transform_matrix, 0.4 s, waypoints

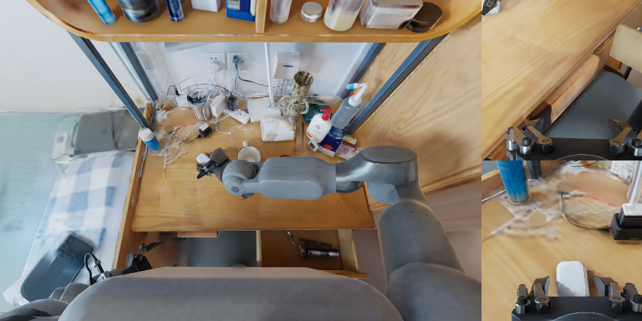R 450 140 18, 47 49 -74, 73 -69 1, 61. L 103 234 26, 41 -49 -77, -76 -64 0, 89. Camera 113 -7 834, 38 0 -93, 1 -100 0
right matrix: 0.504 0.727 0.466 0.450 0.540 -0.687 0.487 0.140 0.674 0.006 -0.739 0.018; gripper: 0.061
left matrix: 0.496 -0.765 0.411 0.103 -0.586 -0.644 -0.492 0.234 0.641 0.004 -0.767 0.026; gripper: 0.089

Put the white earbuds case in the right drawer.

right matrix: 0.506 0.728 0.462 0.448 0.546 -0.685 0.482 0.138 0.667 0.009 -0.745 0.015; gripper: 0.038
left matrix: 0.494 -0.766 0.411 0.103 -0.586 -0.643 -0.493 0.234 0.642 0.003 -0.767 0.026
